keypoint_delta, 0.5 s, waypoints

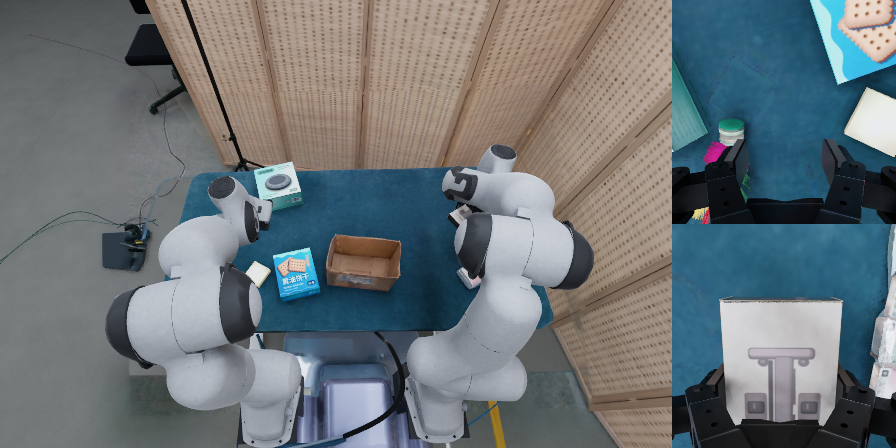R 448 1043 649, 0 100 0, 53 0 -85, 64. L -282 1002 580, 4 98 21, -12 21 -97, 52. Camera 1190, -1 86 51, 100 2 0

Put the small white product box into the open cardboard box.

R347474431511500455493501544 L463618591504500538514484522
